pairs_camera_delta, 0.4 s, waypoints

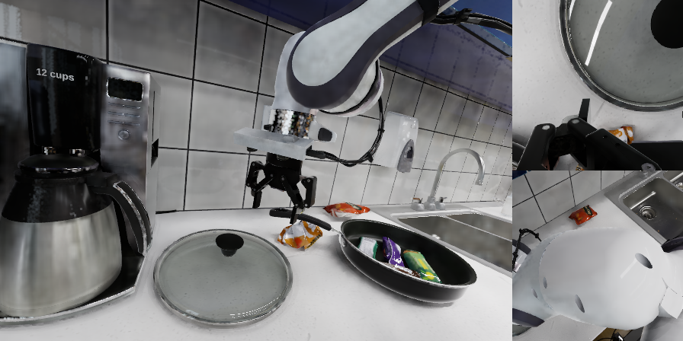R 37 97 444, -16 96 22, -82 -25 51, 87. Camera 297, 14 -97 -20

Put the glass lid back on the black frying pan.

position x=-51 y=-3 z=-21 rotation rx=-1.1 ry=+0.6 rz=-0.9 grip=+1
